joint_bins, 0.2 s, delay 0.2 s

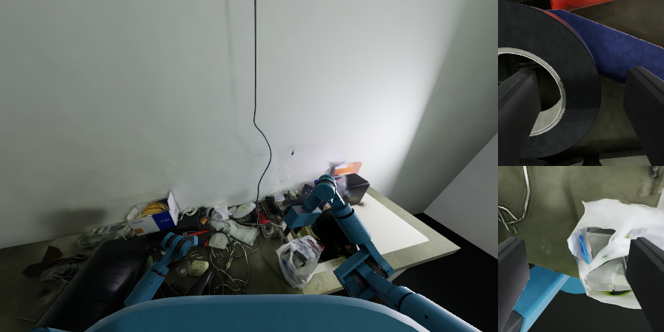R joints 141 -95 59 90 47 -121 -145, 444 -182 258, -4 32 -95, 35 -88 -31, 53. L joints -92 -94 112 -97 18 79 -32, 519 387 38, 44 11 -89, 19 -98 -3, 45. Torso joints 417. Base. Camera 54 -2 866, 85 1 -53, 0 -100 -3

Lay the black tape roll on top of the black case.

128 128 128 128 128 128 128 186 127 128 128 128 127 129 128 102 128 128 128 128
